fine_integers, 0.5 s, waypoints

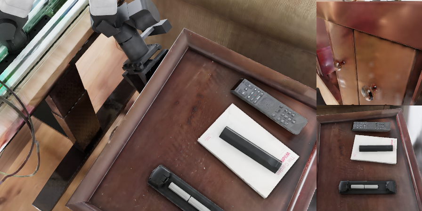R 299 103 181, 69 -14 -71, 71 2 70, 46. Camera 540 -226 1025, -22 34 -92, 85 53 0
29921,10322,18138,17525,16902,5781,4590

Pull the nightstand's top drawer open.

31229,11001,16125,17517,17240,5749,3923
